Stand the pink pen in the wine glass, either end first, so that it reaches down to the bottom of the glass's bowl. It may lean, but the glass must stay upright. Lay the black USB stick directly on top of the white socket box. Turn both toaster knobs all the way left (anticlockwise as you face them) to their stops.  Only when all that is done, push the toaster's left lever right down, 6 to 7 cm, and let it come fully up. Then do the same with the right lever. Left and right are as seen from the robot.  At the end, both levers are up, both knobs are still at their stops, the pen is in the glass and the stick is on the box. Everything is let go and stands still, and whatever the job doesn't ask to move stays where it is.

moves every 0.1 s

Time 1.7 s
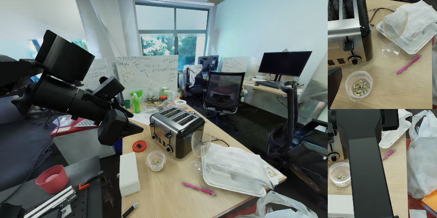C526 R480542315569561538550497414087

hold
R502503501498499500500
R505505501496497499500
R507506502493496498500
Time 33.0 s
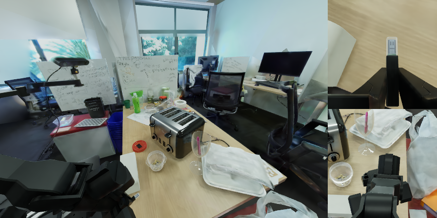C526 R468610299539587531565498424008

R487491548500494501500
R482490551500494500500
R478490549500494500500
R477490544500494499500
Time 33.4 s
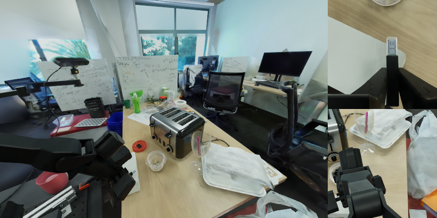C526 R461607319536587535571498430008

R480492534501495499500
R486495521501497500500
R495498507
hold
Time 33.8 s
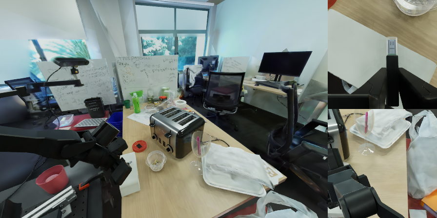C526 R456605326535586536574498432008

hold
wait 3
R500504501
R500507501
R500508500
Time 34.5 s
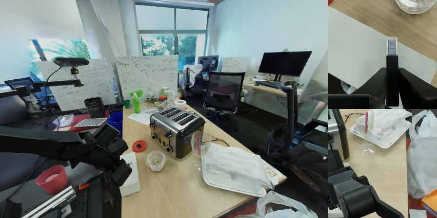C526 R456607326535586536574498432008

R501506501
R501506501
R500506501
R501504500
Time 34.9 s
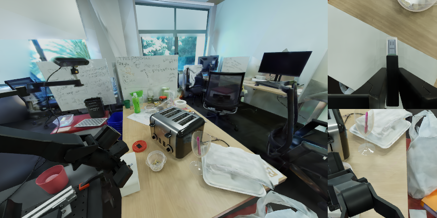C526 R456609326535586536574498432008

R501504500
R501504500
R500505501
R500504501
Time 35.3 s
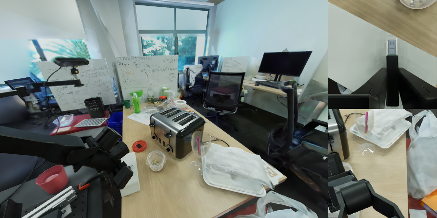C526 R456611326535586536574498432008

R500503500
R500504500
R500505500
R500504500
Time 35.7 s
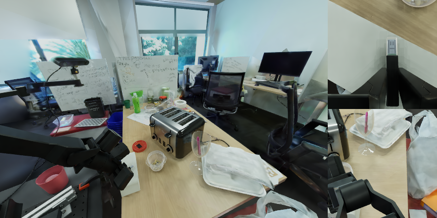C526 R456612326535586536574498432008

R500503500
R500504500
R500503500
R500502500
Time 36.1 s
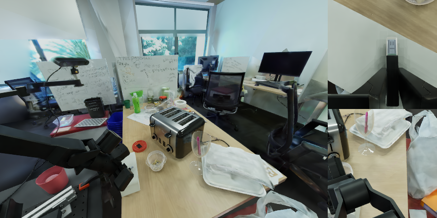C526 R456613326535586536574498432008

hold
hold
hold
hold
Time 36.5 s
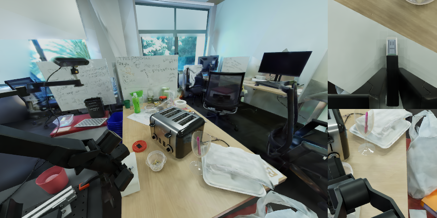C526 R456614326535586536574498432008

R500500500500500500523
R500500501500500500523
R500500500500500500516
hold
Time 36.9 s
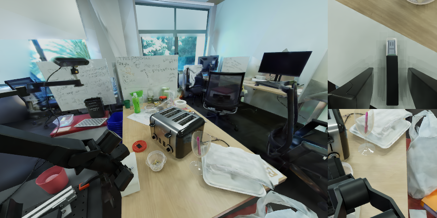C526 R456614326535586536574498432030

hold
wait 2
R499494499
R497489497
R497486497
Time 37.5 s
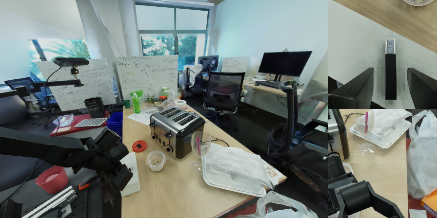C526 R456611325535586536574498432029

R497486497
R498490498
R498495499
R499498499
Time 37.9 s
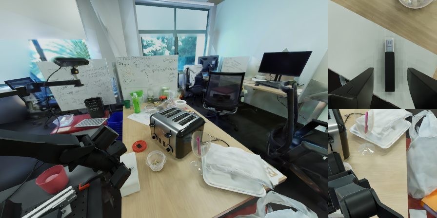C526 R455608325535586536574498432029

hold
hold
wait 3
R503498504500500499500
R511495515500500496500
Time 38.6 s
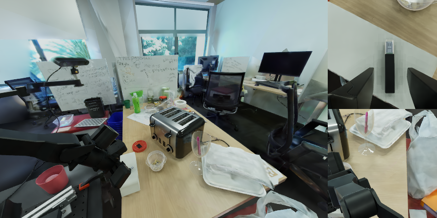C526 R456607326536586536574497432029

R520493530501499493500
R528491544502500490500
R531490557504500488500
R531492567505500487500
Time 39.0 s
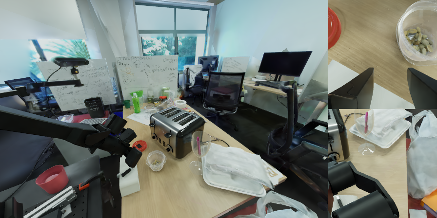C526 R467604345547579539573489433029

R527495574506501486500
R521499576507501486500
R513504573508501488500
R506507566508501489500
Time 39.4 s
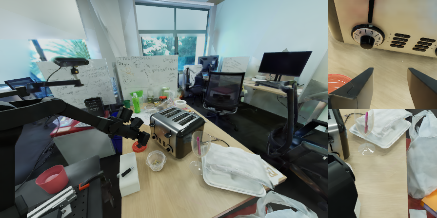C526 R474604371560567545571483432029

R501508556507501491500
R499508541505501494500
R499505525504501497500
R500502510
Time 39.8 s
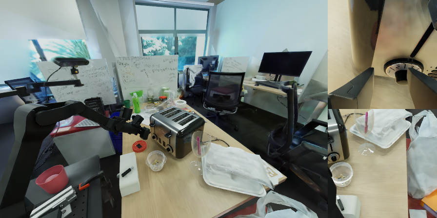C526 R474607389566557549568482429029

hold
hold
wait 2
R503505497
R505509494500501500500
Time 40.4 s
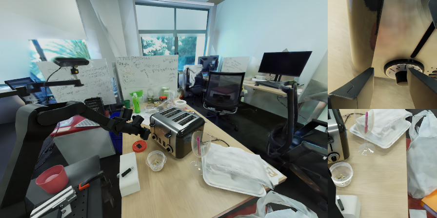C526 R475608388566556549568482428029

R507511492500502500500
R507512492500502500500
R504507496
R504507496500501500500
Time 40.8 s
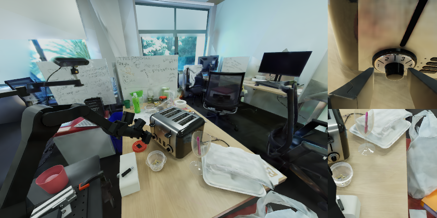C526 R477612386568556548566483427029

R506509494500502500500
R504508495
R506507500
R508506505
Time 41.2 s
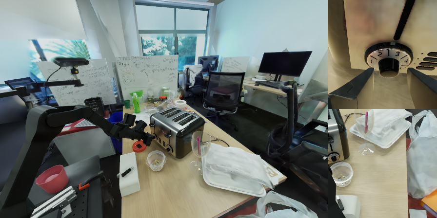C526 R479615385568556546565482426029

R507505505500501500500
R505504503
R505501499
R505501494500502500500
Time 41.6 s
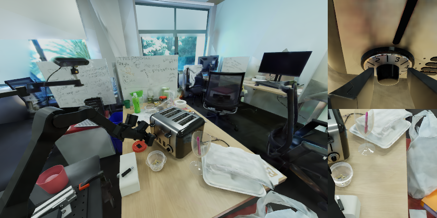C526 R481616386569556546564483425030

R505507494
R503510497
R502511497
R502509498
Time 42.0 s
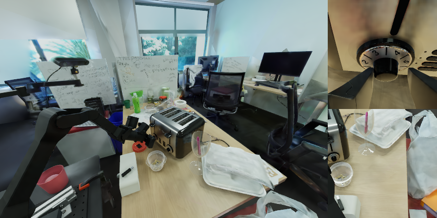C526 R482619385569556546564483425030

R497506502499500500500
R494503507499499500500
R494501508500498500500
R494500508
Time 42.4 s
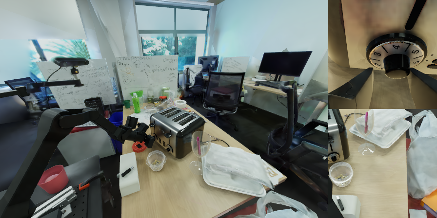C526 R480621387569556546564482425030

R497495504
R498489502500499500500
R498489502
R499492501
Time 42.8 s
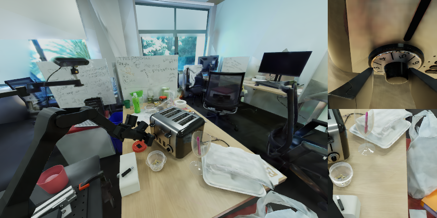C526 R480618387569556546564482425030

R503496496
R506497492500501500500
R505498494
R503499495500502500500
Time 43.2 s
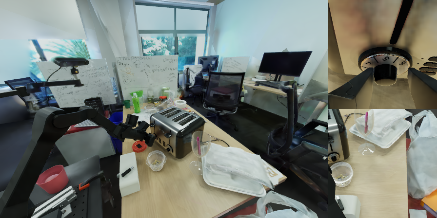C526 R482617385569556546564483425030

R504499495
R503504496
R502508497
R502509497
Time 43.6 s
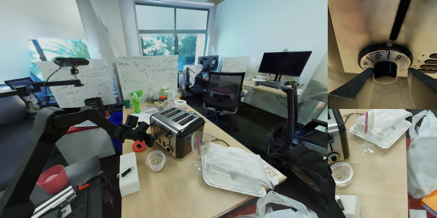C526 R482618385569556546564483425030

R502507498
R501506498
R502506498
R500504500
